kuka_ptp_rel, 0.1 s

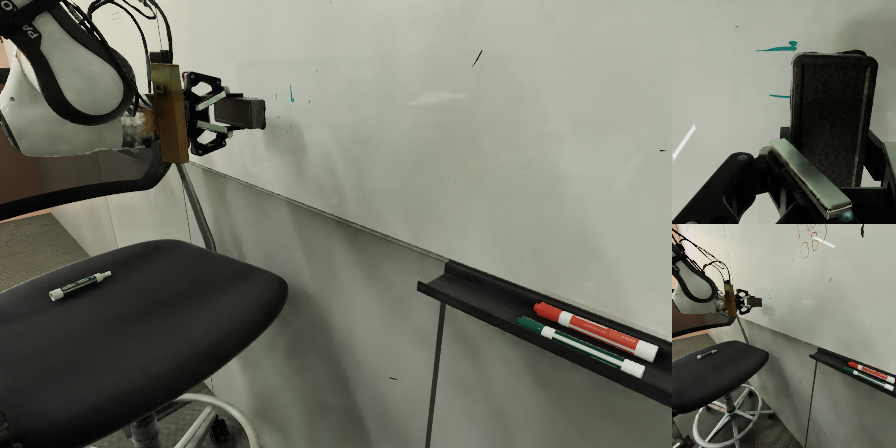R joints 56 28 -28 -120 -131 124 74, 694 234 208, 99 -16 -2, -2 0 -100, 50. Camera 169 -377 305, 75 55 -38, 59 -81 0

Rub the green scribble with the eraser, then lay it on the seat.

PTP_REL {A1 -0.45, A2 0.30, A3 -0.01, A4 0.77, A5 -0.09, A6 0.28, A7 -0.06}
GRIP(9.9)
